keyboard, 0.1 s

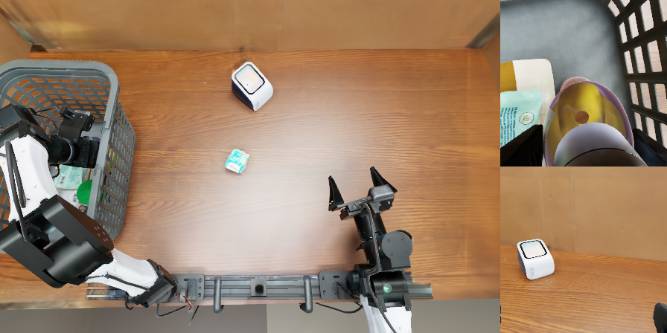R 242 697 216, -21 0 98, 98 -1 21, 98. L -404 756 302, 15 92 35, 98 -9 -20, 54. Camera 896, 0 95 33, 100 0 0

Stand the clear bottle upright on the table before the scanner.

L> x1
